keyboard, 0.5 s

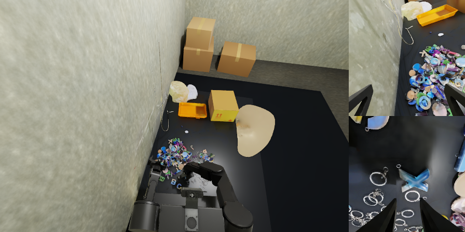R 129 1429 437, 8 100 4, -47 0 88, 33. L -126 1192 495, 5 40 92, 94 29 -18, 99. Camera 1472, 0 79 62, 100 0 0

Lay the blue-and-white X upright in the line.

R> a6 f13 w3 q3 z27
